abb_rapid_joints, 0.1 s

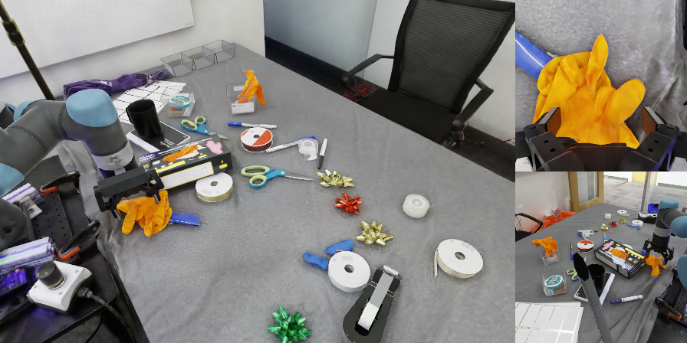R joints -226 -86 151 -154 -90 50, 302 -121 40, 0 0 -100, -99 11 0, 85. Camera 269 -722 614, 40 62 -68, 81 -58 -5
MoveAbsJ [-226.1,-86.4,150.7,-154.1,-90.2,50.2], vmax, fine, tool0;
g_MoveTo 85.0;

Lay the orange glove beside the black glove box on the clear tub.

MoveAbsJ [-226.4,-85.1,150.9,-155.6,-90.2,50.1], vmax, fine, tool0;
